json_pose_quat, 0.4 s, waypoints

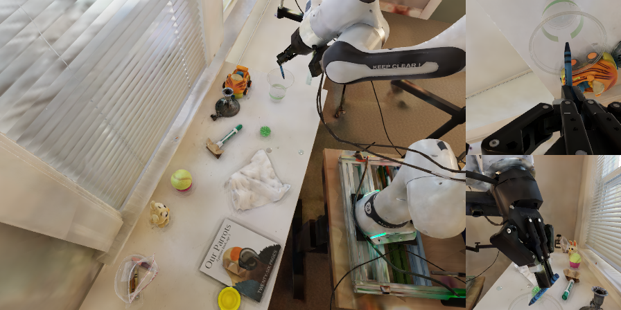R 376 -405 176, 34 -32 -89, 70 71 1, 6. Camera 486 267 799, 3 -45 -89, -100 -8 1
{"arm": {"position": [0.376, -0.405, 0.176], "rotation": [0.222, 0.368, 0.899, -0.087], "gripper": 0.006}}

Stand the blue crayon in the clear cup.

{"arm": {"position": [0.378, -0.402, 0.119], "rotation": [0.219, 0.369, 0.899, -0.088], "gripper": 0.000}}
